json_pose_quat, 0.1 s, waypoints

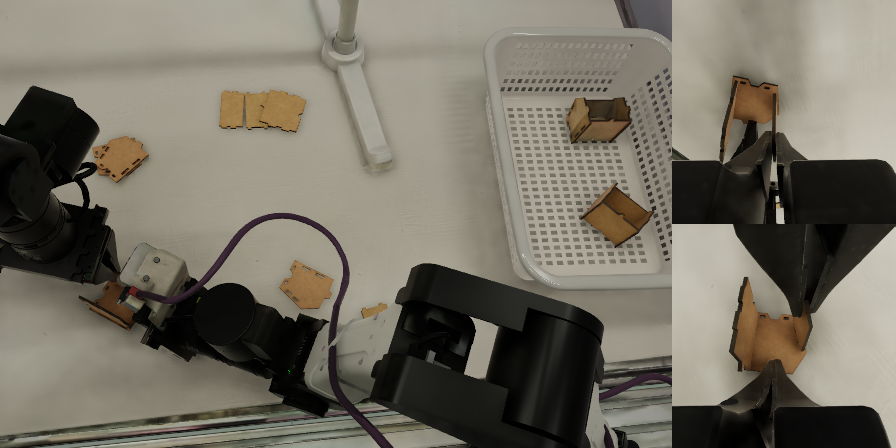R 189 168 21, 36 88 -31, 92 -38 1, 0. L 223 202 58, 1 5 -100, 98 -20 0, 2. Camera 21 5 719, 37 -9 -93, -2 -100 9
{"right": {"position": [0.189, 0.168, 0.021], "rotation": [0.324, -0.672, -0.452, -0.488], "gripper": 0.000}, "left": {"position": [0.223, 0.202, 0.058], "rotation": [0.015, -0.776, -0.630, -0.020], "gripper": 0.002}}

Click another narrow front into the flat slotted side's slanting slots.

{"right": {"position": [0.186, 0.162, 0.010], "rotation": [0.316, -0.681, -0.458, -0.476]}, "left": {"position": [0.209, 0.216, 0.032], "rotation": [0.054, -0.775, -0.629, -0.021], "gripper": 0.000}}
